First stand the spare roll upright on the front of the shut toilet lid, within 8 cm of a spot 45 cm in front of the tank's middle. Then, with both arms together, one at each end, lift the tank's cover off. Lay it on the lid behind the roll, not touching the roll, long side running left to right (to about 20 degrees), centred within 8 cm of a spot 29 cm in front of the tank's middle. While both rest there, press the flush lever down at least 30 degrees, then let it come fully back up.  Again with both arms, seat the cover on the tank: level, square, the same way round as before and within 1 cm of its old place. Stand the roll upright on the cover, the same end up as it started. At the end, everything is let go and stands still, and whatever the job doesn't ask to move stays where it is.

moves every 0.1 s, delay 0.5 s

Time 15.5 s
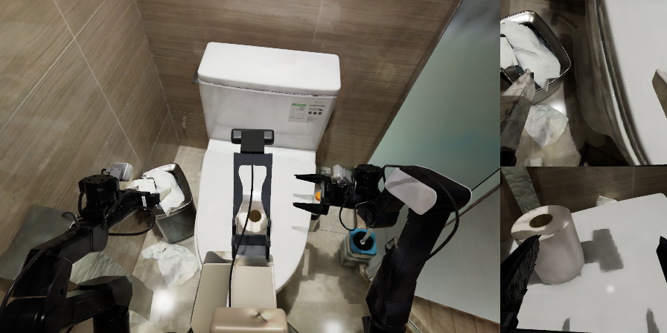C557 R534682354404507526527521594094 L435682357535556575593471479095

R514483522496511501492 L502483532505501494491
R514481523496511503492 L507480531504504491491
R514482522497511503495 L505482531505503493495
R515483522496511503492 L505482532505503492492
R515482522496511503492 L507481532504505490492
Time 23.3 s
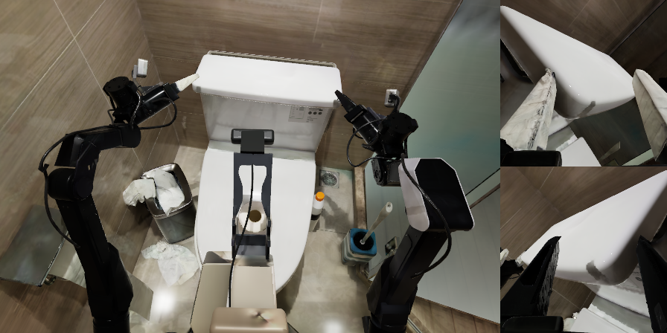C557 R560642401451490587559569541061 L463639413578487561539434436062

R502503499 L497506501
R504503499 L495503501
R506503499499500499514 L493502502
R508502501 L492501502
R508501501500501499494 L492500502501499501500
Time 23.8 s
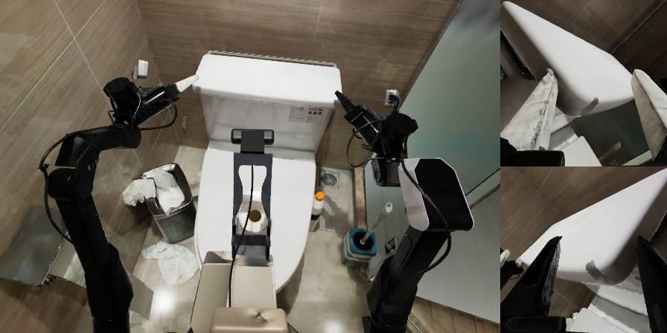C557 R561642401451490587559570541059 L463641414578490562540432438059

R506502501500501499487 L495501502
R503503500500501499492
hold
hold
hold
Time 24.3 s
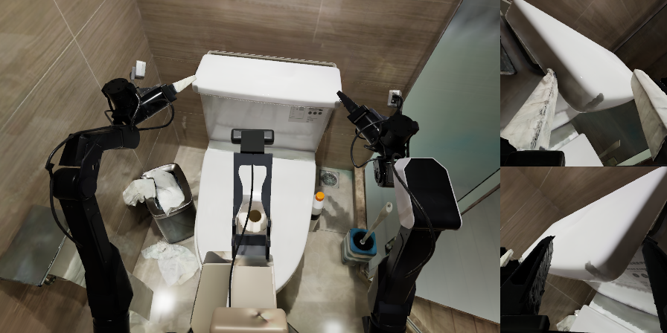C557 R563642400451491587558570541066 L460642415578490562540432439059

hold
R499498501499498502500 L500500500498500500500
R499496502497497504500 L499500501496500499500
R499495504494494506500 L499500502492500498500
R498494505492491507500 L498499504489500498500
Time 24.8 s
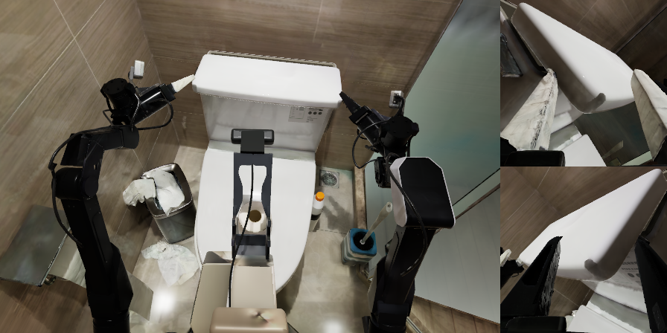C557 R564643400451492587559570540059 L460642415578490562541433439059

R500496506489491506500 L497499504487500497500
R501499506486492506500 L496498504486499496500
R502501506485493503500 L496498503485498497500
R503503506484494502500 L495497503485498497500
R504506505483495501500 L496495501486498496500
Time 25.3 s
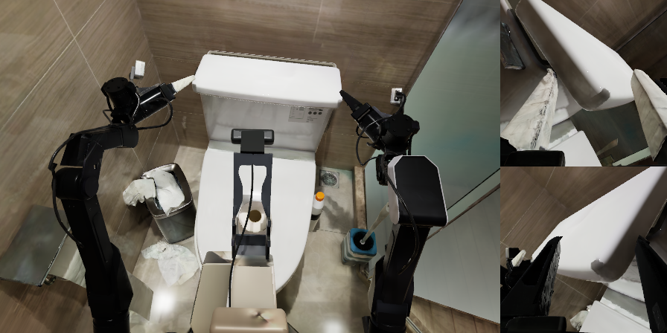C557 R562642401444493583548579539059 L460644416578496562539425446059

R505507505482497500500 L496496501486498496500
R507508506482499500500 L497497501485498496500
R508508506481500500500 L498496501486498497500
R507507508483501500500 L500498503486497497500
R506506510485502500500 L502500504485497496500
